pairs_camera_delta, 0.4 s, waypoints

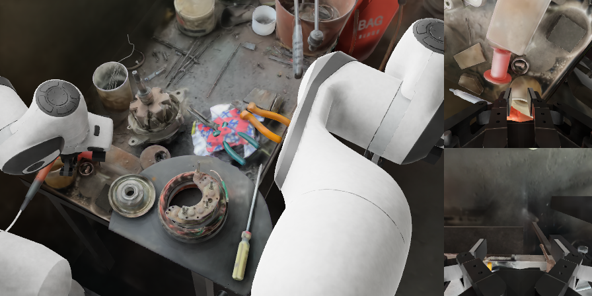R 263 23 894, 0 48 88, -45 78 -43, 85. L -334 18 1125, -21 31 93, -3 95 -32, 22. Camera 1102, 0 -48 -88

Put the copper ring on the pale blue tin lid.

R: position x=+0 y=+0 z=+0 rotation rx=-0.1 ry=+0.0 rz=-0.1 grip=+1 | L: position x=+16 y=+36 z=+44 rotation rx=+5.6 ry=-0.6 rz=+1.1 grip=+1
